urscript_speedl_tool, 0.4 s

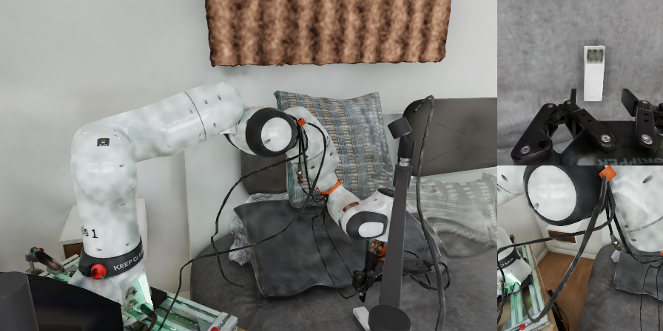R 375 727 880, -1 100 0, -97 -1 -23, 69. Camera 830, 0 33 94, 100 0 0

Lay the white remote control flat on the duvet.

speedl(in_tool([-0.001, 0.001, -0.089, 0.00, 0.00, 0.00]), a=5)
rq_move(57)
